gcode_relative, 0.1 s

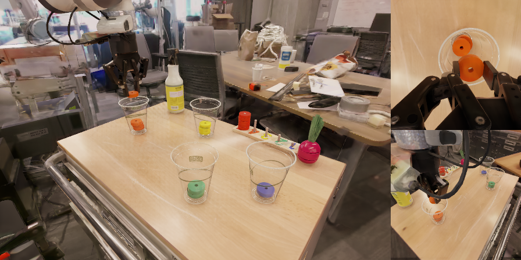R 559 260 143, 1 0 -100, 100 -4 1, 36. Camera 216 -332 355, 64 61 -47, 68 -73 -2

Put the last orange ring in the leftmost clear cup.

G91 G1 X0.0 Y0.0 Z-2.0 A0.0 B0.0 C0.0 S25.5
